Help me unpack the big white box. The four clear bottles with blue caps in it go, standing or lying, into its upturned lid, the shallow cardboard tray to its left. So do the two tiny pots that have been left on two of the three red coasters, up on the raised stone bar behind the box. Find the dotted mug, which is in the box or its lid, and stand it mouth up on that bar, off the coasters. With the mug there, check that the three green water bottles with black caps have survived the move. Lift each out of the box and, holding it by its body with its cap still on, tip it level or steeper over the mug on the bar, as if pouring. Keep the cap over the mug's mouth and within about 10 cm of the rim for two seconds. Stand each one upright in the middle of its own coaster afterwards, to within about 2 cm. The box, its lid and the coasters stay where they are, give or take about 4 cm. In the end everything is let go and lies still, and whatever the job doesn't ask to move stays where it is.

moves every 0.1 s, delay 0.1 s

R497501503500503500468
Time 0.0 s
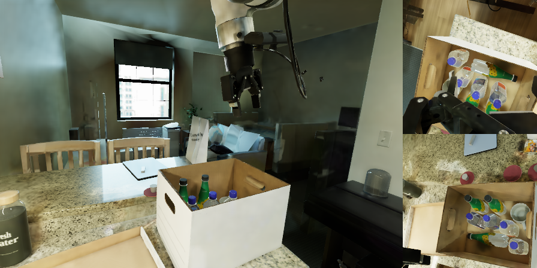C511 R527511381525597505431522431088e600445299

R493502505500506501468
R485507514499512501471
R477512522498518502482
R465518535497526504492
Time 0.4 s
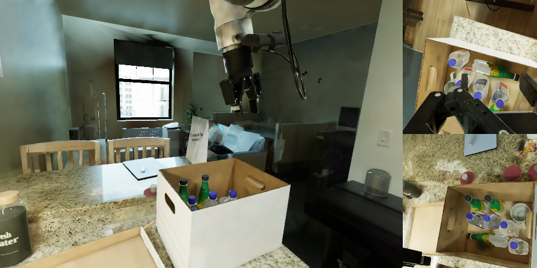C511 R526512382525597504427522436060e598445301

R456524545496532505500
R449529553496536505500
R445533557495539505500
R442534559495540506500
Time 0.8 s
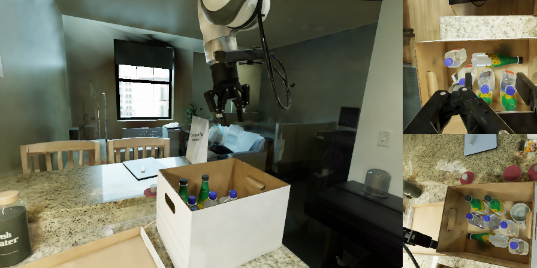C511 R519519391522597497412519457056e591444311

R442534559495541506500
R442532559495541506500
R442531560495542506500
R442531560495542507500
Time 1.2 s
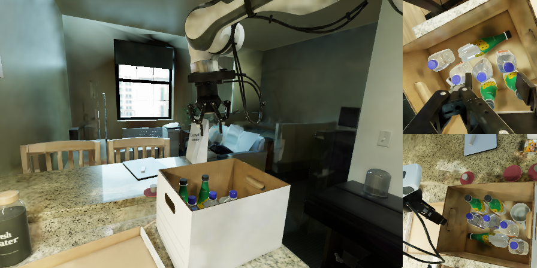C511 R503531408513598486401513499056e578450333

R443531561495542507500
R444532561495541506500
R444532561496541506500
R442532561496541506500
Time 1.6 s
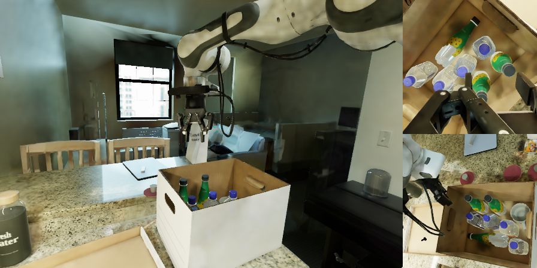C511 R489542424500598480408508540056e569461350

R442533561496541506500
R441533560496541506500
R441534560496541506500
R442539555497540506500
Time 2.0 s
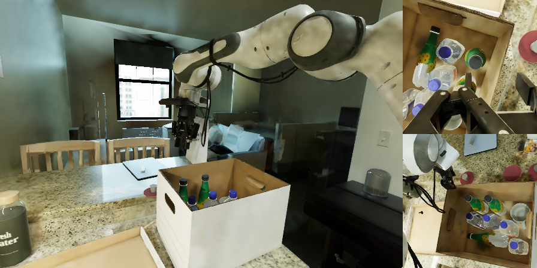C511 R477551439488597479428506569056e562473361

R444543550497540506500
R448552539498539506500
R451557530498538505500
R458561517498534505500
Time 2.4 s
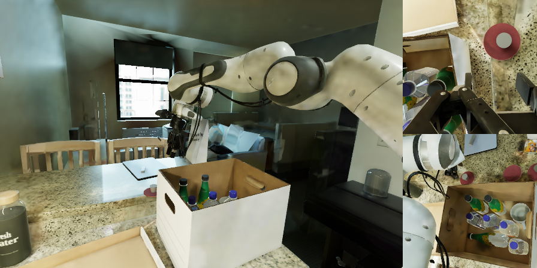C511 R462567453474595485466506594056e554492370

R463562508498530504500
R471554503499523504500
R478546500499518503500
R486531500499512502500
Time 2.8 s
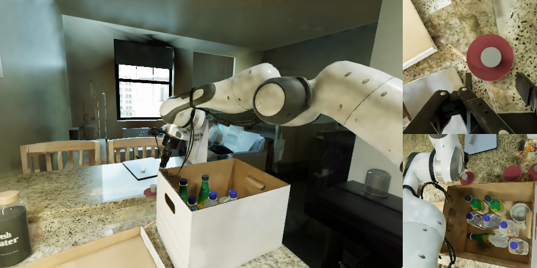C511 R451586455468594491492507599056e549502371

R491519502499508501500
R495508503500505501500
R496501504500503501500
R496498504
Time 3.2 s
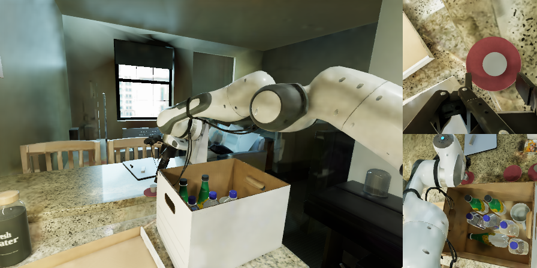C511 R449593454467594493499507600056e548505371

R496498504
R496498504
R496498504
R496498503
R497500502
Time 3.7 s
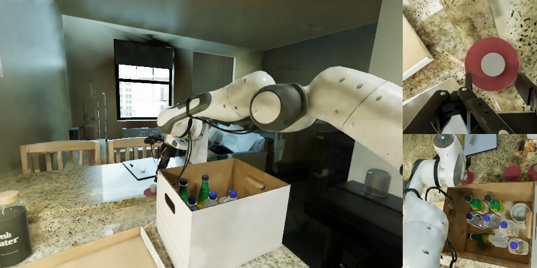C511 R449593455466594493500507600056e548505371

R497501501
R499502501
hold
hold
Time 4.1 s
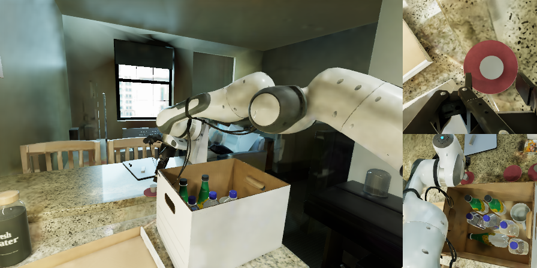C511 R448593455466594494501507600056e547506371

hold
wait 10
R499505499
R496510500
R492522500
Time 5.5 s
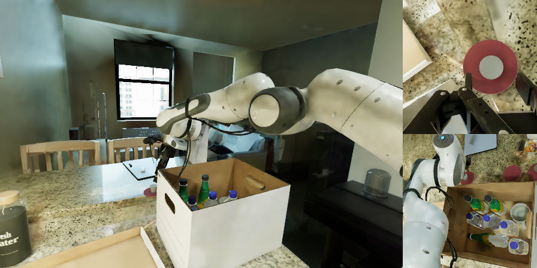C511 R448593455466594493501507600056e547506371

R487531501
R485533501
R484530502
R487519503
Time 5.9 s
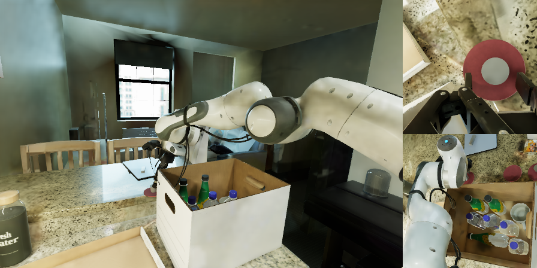C511 R447601455466594492500509600056e546513371

R490509504
R494502505
R496499505
R497499504
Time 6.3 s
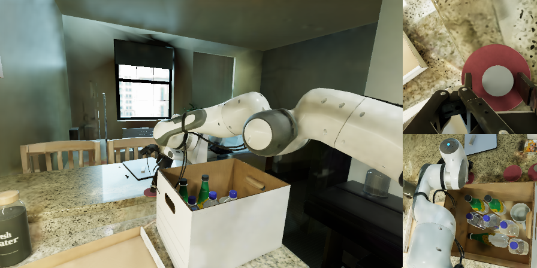C511 R444604455466594492500509600056e545520372

R497500503
R498502502
R499502501
R500502501
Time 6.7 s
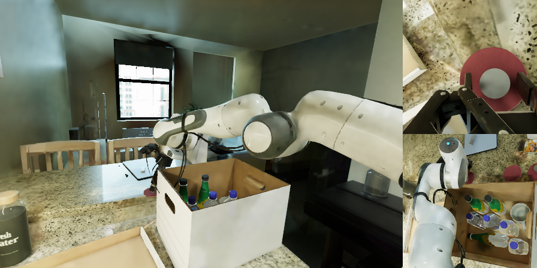C511 R444604455465593493501508600056e544521372

hold
hold
hold
hold
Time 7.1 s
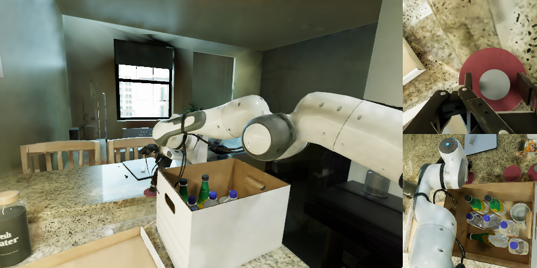C511 R443604456466594493501507600056e544522371

hold
hold
R501500499500500500460
R501500499500500500460
R501500499500500500460
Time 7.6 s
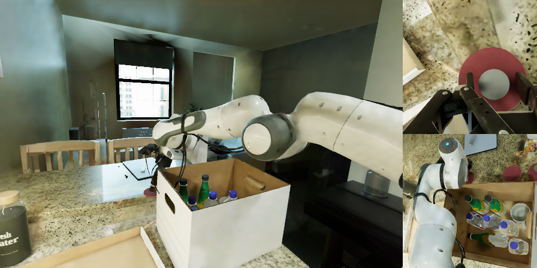C511 R444604456466594493501507600053e544522371

R501500499500500500460
R501500499500500500466
R501500499500500500466
R501500499500500500466
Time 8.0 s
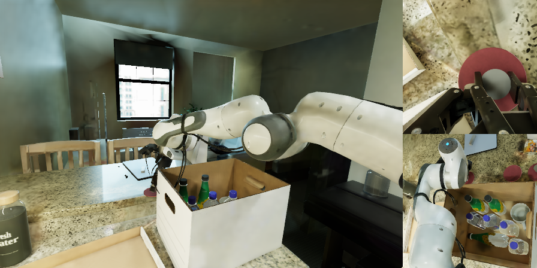C511 R444604456466594493501507600034e544522371

hold
hold
hold
hold
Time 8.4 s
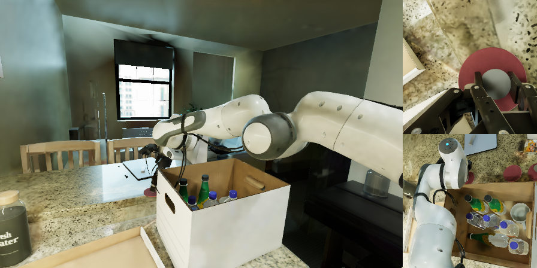C511 R444604456466594494501507600034e544521371

R500495499
R499491499
R493479495
R488468491
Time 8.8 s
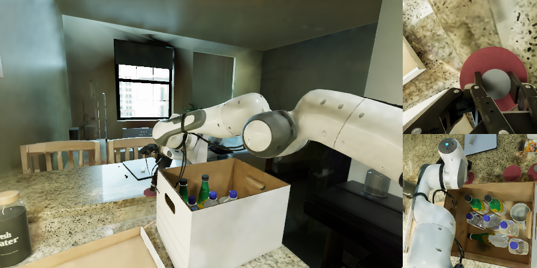C511 R444604455466594494501507600034e544520371

R480459481
R474455471499498500490
R470463456499495499490
R468473446499493498490
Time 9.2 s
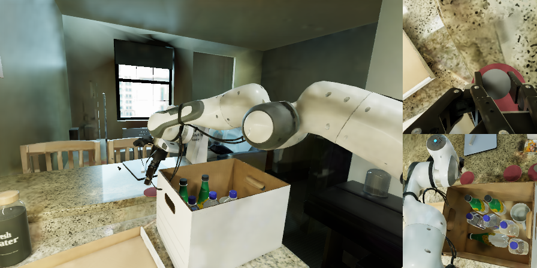C511 R439595452465593495500506600034e543515369

R469493436499490498490
R471509430499488498490
R474524428500487499490
R476533427500487500490
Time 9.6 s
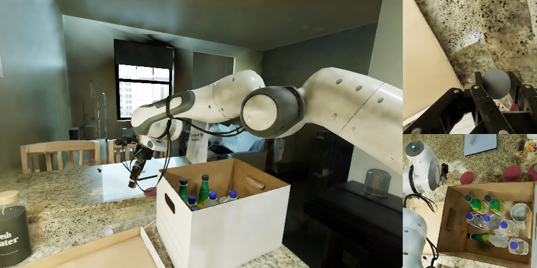C511 R427591432467594490490507599034e538507362

R479538428501488500490
R481540428501490500490
R483541430501492501490
R484542432501494501490
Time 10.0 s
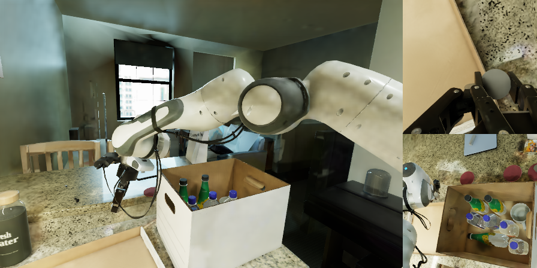C511 R420604409469594486480508598034e534504356

R486542440501496501490
R487541447
R488538460
R487536470
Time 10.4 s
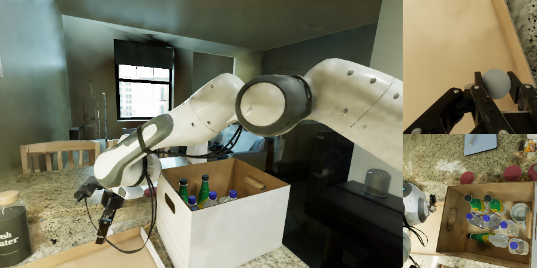C511 R417618389471594485475507597034e530504350

R488532484
R488528494
R488523501499501503490
R487518504499501503490
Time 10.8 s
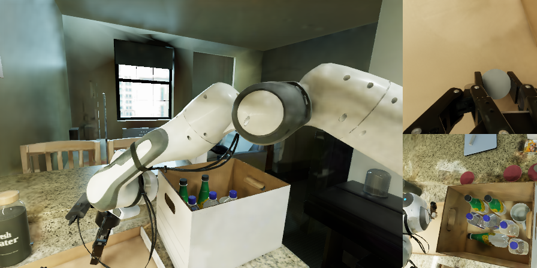C511 R417626382471595486474507596034e528507348

R485513505499501504490
R483510505499501504490
R483507505499501504490
R483506505499500504490
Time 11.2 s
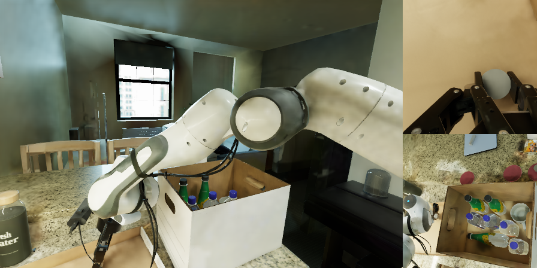C511 R418631381472595486475507597034e528509348

R483504505499500504490
R483503505499500504490
R483502504499500504490
R483502504499500504490
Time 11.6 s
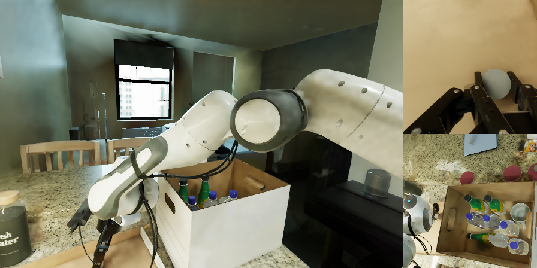C511 R418632381472595486475507597034e528510348

R484501505499500504490
R485497507500500504490
R489497506
R492497505
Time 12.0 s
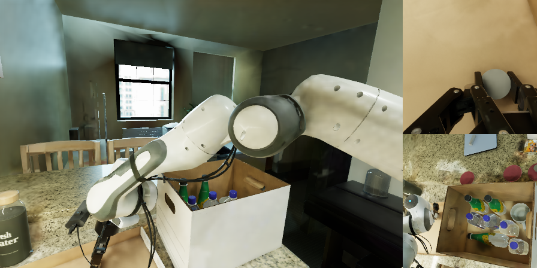C511 R415633382470594485475507597034e527513348

R494497504
R495497503
R496497503
R496497503
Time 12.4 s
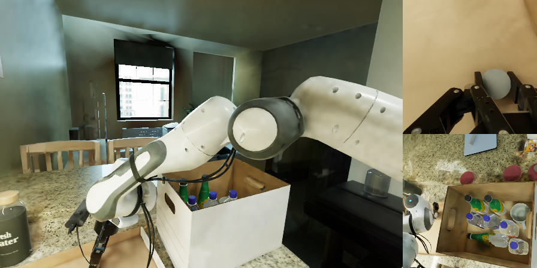C511 R414633382469594485475507597034e527514348

R496497503
R497497503500500501525
R497497503500500501525
R497496503500500501525
R496494503500500501517
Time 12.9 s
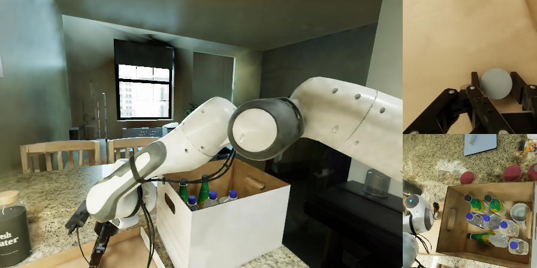C511 R415634382470594485475507597047e527514348

R496487505500500501507
R498483505
R503473509
R509464512
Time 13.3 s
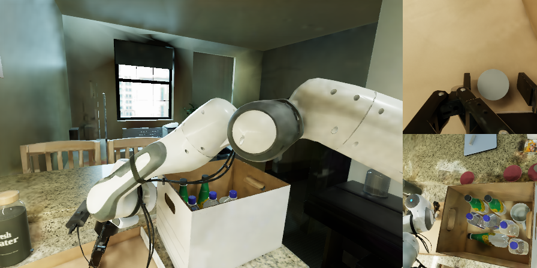C511 R414633383469594485475507597059e527514349

R517449519
R526437524
R535427530
R541422534
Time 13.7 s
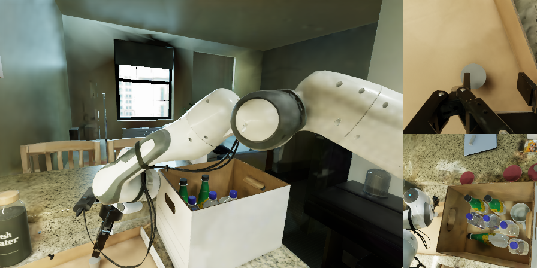C511 R415623391467593486476505597059e530509351

R545421537499500497500
R546422538499500497500
R547424537499500497500
R547425537499500497500
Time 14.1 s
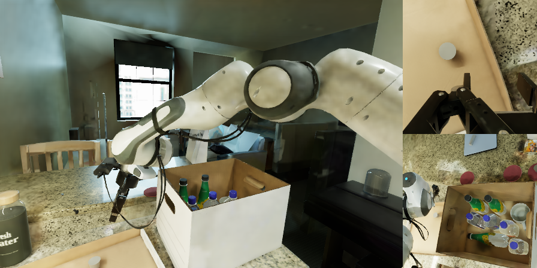C511 R423602406466593487476505597059e537496355

R546427538499500497500
R546427539499500497500
R545429540499500497500
R543430541499501497500
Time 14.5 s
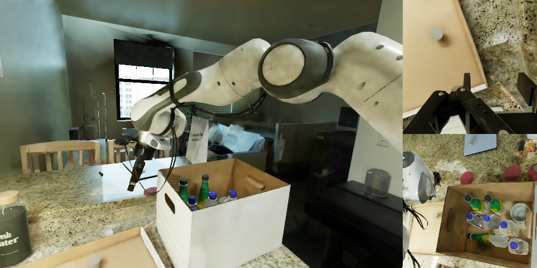C511 R434582420467593486476506597059e545486358

R544439544500505496500
R546447546501508496500
R551463548502514494500
R556474549503518493500
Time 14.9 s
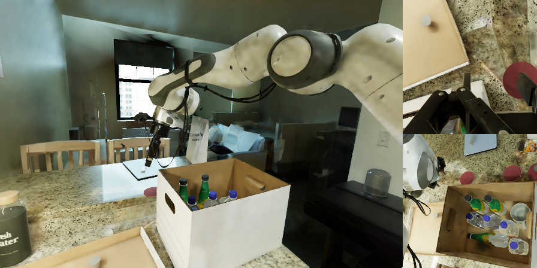C511 R446566436468594489480505598059e551482360

R563486550504524491500
R568494551504528489500
R572500551505529489500
R574504551505528490500
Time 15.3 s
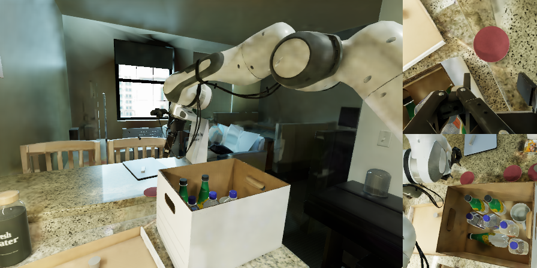C511 R462564453472596498501503600059e554480362

R575508551505524491500
R576510550505521493500
R575514550504516494500
R573519551503513495500
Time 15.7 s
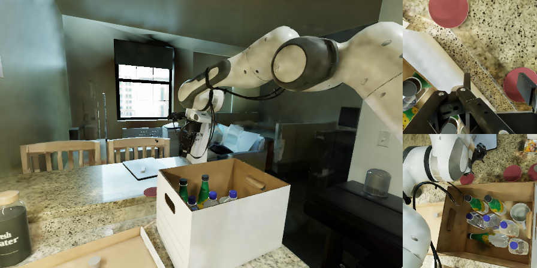C511 R482568469480598506522498597059e558480365

R572522551503510496500
R570524553503507497500
R567523554503506497500
R564522555503505498500
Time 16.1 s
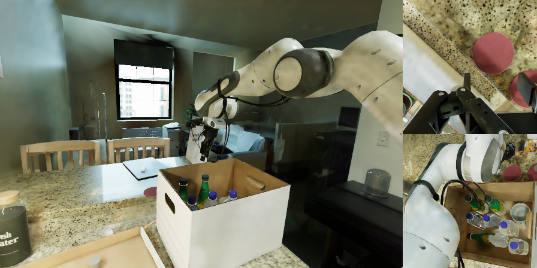C511 R504577483484598509531497595059e563484371

R554523551503505498500
R546525547503504499500
R532523538503503499500
R522521531503502500500
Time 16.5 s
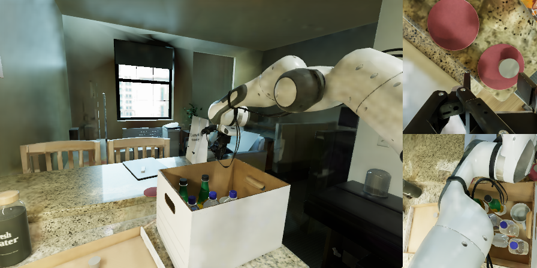C511 R521586496486599510535495594059e567493378

R510514522503502500500
R503508517
R500499512
R500494510
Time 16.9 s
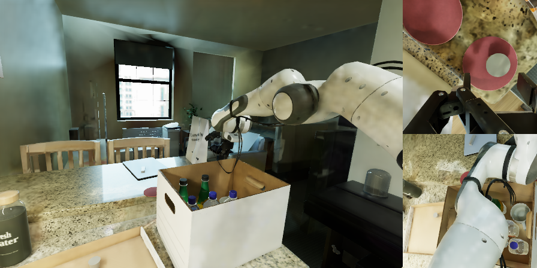C511 R525594500487599511536495593059e569500382

R501490509
R502489508
R502490507
R503491506
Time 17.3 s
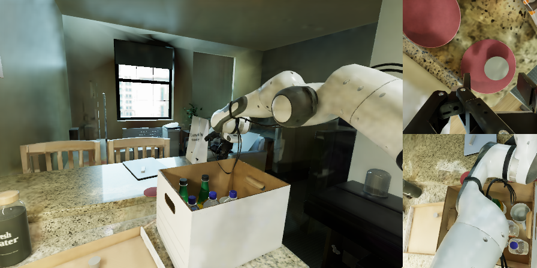C511 R524594501486598511535494593059e568501383

R503492505
R503495503
R501497501
hold
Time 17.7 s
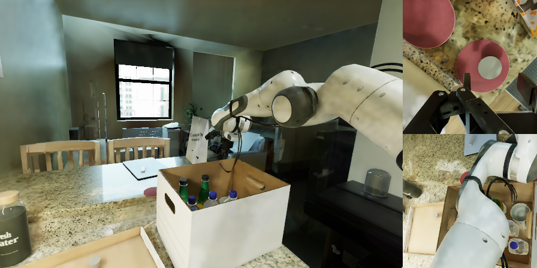C511 R525592503486598513536493593059e569501383

hold
hold
R499505499
R499511500
R498524502
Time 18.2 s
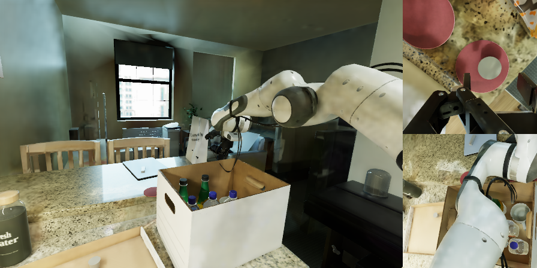C511 R525592503486598513536493593059e568502383

R497535503
R496536504
R496533506
R496521506
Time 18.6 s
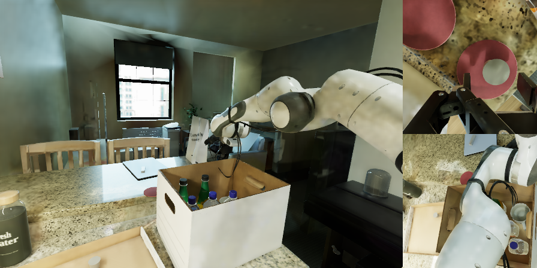C511 R525599502487598512537493593059e568505383

R496510506
R497503505
R498500504
R498500503
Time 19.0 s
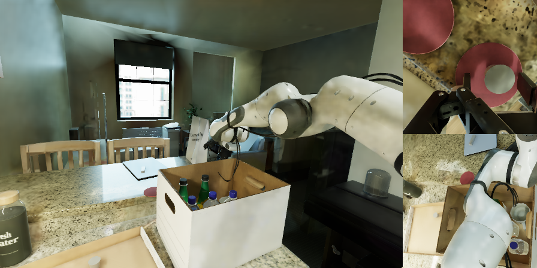C511 R524604503487598513537493593059e567509384

R499502503
R499503502
R500503501
R501502500
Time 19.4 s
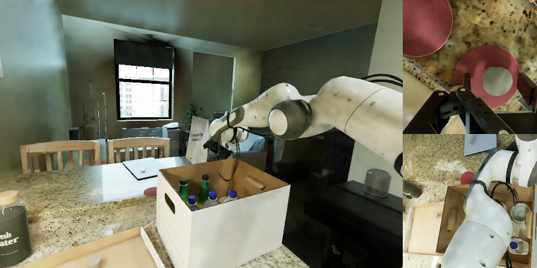C511 R524604504487598513537492593059e567510384

hold
hold
hold
hold
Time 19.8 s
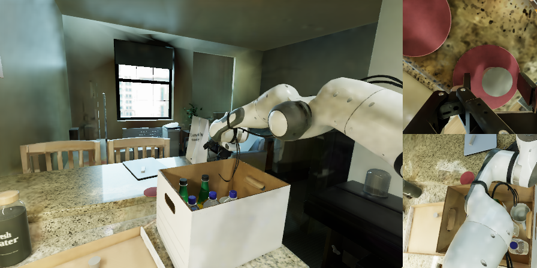C511 R524605504487598513537492593059e567510385

hold
R499500498
R499500498
hold
hold
